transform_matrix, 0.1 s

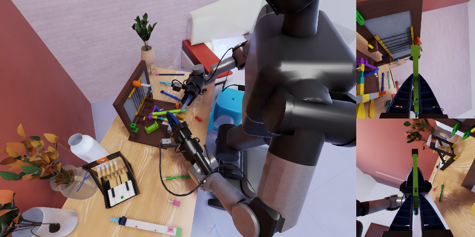R 303 29 222, 20 98 5, 35 -3 -94, 12. L 357 76 240, 69 -67 27, -35 3 94, 11. Camera 220 458 796, 13 -55 -83, -97 -22 -1
right matrix: 0.916 0.347 0.201 0.303 -0.205 -0.027 0.978 0.029 0.345 -0.938 0.047 0.222; gripper: 0.012
left matrix: 0.635 -0.347 0.691 0.357 0.743 0.027 -0.669 0.076 0.213 0.937 0.275 0.240; gripper: 0.011

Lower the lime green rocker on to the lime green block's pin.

right matrix: 0.916 0.347 0.200 0.302 -0.204 -0.024 0.979 0.029 0.344 -0.938 0.049 0.223; gripper: 0.000
left matrix: 0.636 -0.345 0.691 0.356 0.742 0.027 -0.670 0.076 0.213 0.938 0.273 0.240; gripper: 0.025
